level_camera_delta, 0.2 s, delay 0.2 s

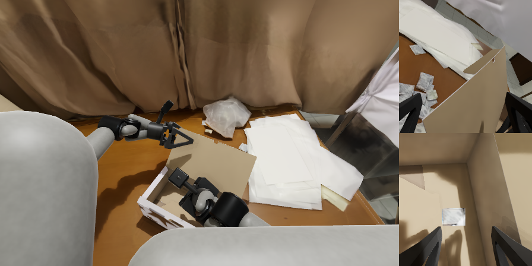R -36 587 297, -39 76 52, 60 -22 77, 52. L -42 489 453, 96 27 -3, 13 -56 -82, 90. Base. Camera 667, -1 72 70, 100 1 0

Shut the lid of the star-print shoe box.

R513466485493499506501 L500500500 B500500500
